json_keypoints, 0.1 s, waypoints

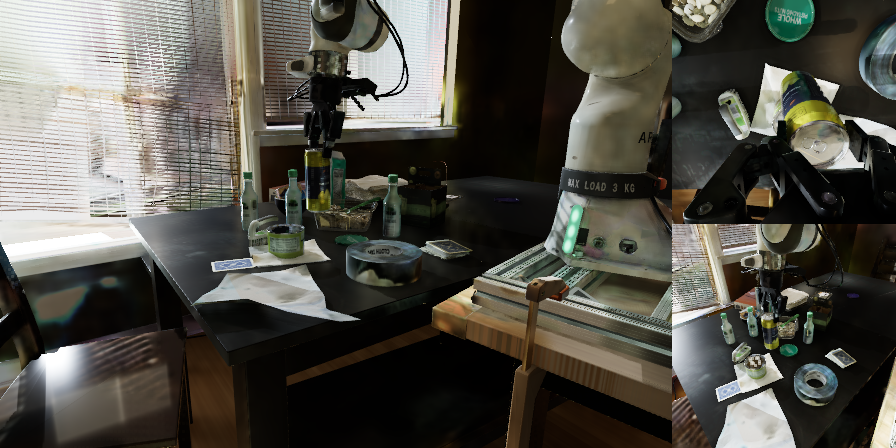R 541 127 229, 1 13 -99, -98 19 1, 58. Camera -184 778 309, 70 -67 -24, -70 -72 0
{"arm": {"points": [539.4, 111.4, 348.2, 579.0, 119.8, 228.7, 502.6, 134.7, 229.8]}}

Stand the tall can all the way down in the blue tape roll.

{"arm": {"points": [469.7, 108.3, 355.8, 491.1, 121.3, 236.9, 453.5, 127.6, 237.0]}}
